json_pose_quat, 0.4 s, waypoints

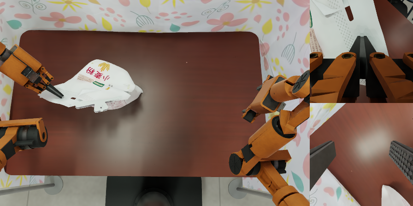R 383 -282 274, 15 -7 -99, -83 53 -17, 71. L 412 320 205, -32 -50 -81, -80 60 -6, 0. Camera 180 2 1048, 24 1 -97, 2 -100 0
{"right": {"position": [0.383, -0.282, 0.274], "rotation": [0.051, -0.481, 0.872, -0.068], "gripper": 0.071}, "left": {"position": [0.412, 0.320, 0.205], "rotation": [0.264, 0.416, -0.855, 0.162], "gripper": 0.000}}

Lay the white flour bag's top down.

{"right": {"rotation": [0.052, -0.482, 0.872, -0.070], "gripper": 0.072}, "left": {"position": [0.401, 0.319, 0.188], "rotation": [0.286, 0.428, -0.845, 0.147]}}
